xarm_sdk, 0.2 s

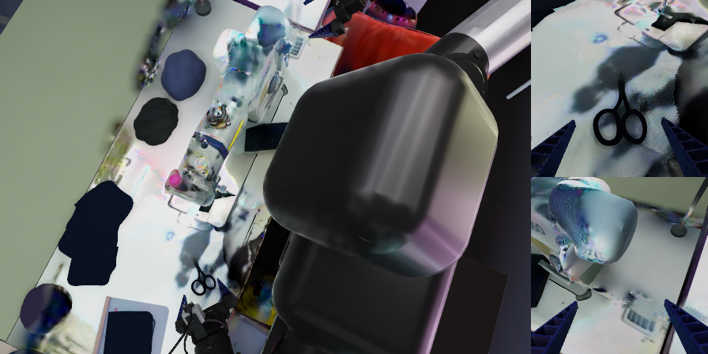R 246 -520 198, 71 38 -60, 49 -87 2, 103. L 234 288 38, 60 -51 -62, -66 -75 -2, 103. Camera 133 57 899, 7 -16 -98, -92 -39 0
right.set_servo_cartesian([246.3, -520.0, 198.5, 178.4, -53.5, 30.5])
right.set_gripper_position(850)
left.set_servo_cartesian([233.7, 288.5, 37.5, -178.3, -51.8, -42.4])
left.set_gripper_position(850)

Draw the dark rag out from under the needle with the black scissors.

left.set_servo_cartesian([233.8, 288.7, 34.4, -178.3, -51.9, -42.9])
